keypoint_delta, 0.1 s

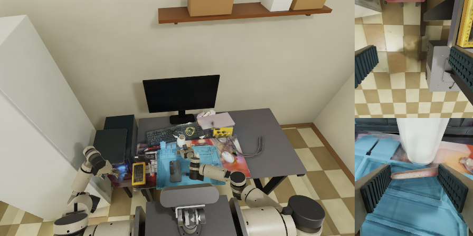R 5 1171 730, -23 69 68, 95 2 30, 55. L -447 1082 472, 4 100 0, 100 -4 7, 76. Camera 1206, -2 75 66, 100 3 0

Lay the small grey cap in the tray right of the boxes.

R500507501505500502494500498
